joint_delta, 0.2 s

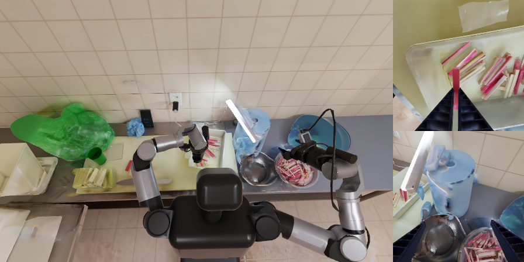R joints 50 -77 -85 -115 -121 66 -108, 341 -413 328, 76 31 -58, 38 -92 0, 103. L joints 69 174 89 -91 109 71 -48, 382 25 99, 3 -4 -100, 94 -35 4, 9. Camera -128 36 1230, 53 1 -85, -3 -100 -3

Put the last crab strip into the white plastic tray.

L514511493517491489508499
